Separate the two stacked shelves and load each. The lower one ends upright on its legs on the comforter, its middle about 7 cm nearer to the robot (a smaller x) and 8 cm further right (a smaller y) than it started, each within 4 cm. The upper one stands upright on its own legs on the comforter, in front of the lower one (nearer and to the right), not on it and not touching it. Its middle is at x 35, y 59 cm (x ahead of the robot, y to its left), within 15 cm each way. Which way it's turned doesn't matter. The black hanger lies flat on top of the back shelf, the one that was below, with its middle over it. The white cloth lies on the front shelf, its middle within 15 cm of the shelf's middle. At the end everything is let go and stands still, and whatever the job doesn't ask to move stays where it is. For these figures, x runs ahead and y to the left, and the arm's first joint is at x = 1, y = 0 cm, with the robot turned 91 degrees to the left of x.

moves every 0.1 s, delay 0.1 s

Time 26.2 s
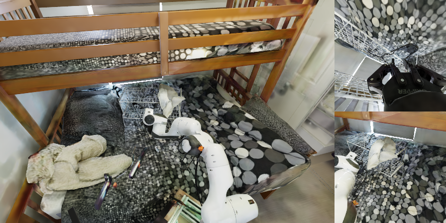C542 R451753504483567572422536448036e541681379

R513494489513495477500
R513494491514495477506
R512494492514496477506
R511495494515496478508
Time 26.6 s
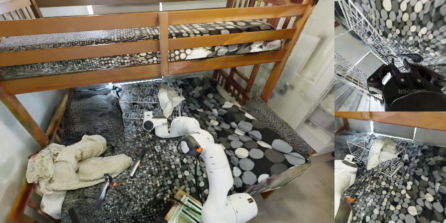C542 R458753503492560580436558450040e539675376

R509495495515496478500
R507497496516495479506
R506498497517495479500
R503500497518494480507
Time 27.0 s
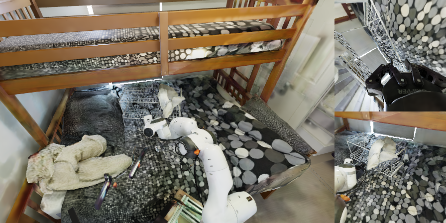C542 R465754504501548588453578459048e536672374

R501502498518494480500
R498504498518493481506
R495505499518493482500
R491508499518492483505
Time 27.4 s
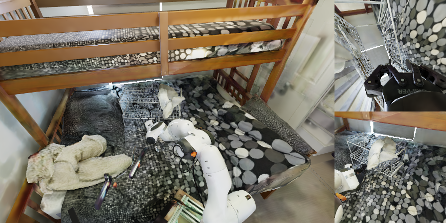C542 R472756506504531595472592472056e533672372

R487511499516492485500
R483513498513493487500
R480513498511494490500
R478512498510495492500
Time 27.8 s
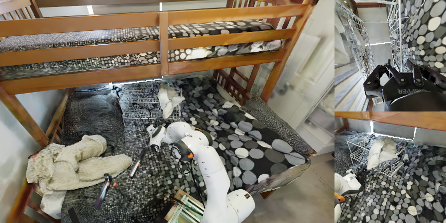C542 R475758507502516599488598484060e531674372

R477511498509495492500
R476511498509495493500
R476512498509495493500
R476510497507495495500
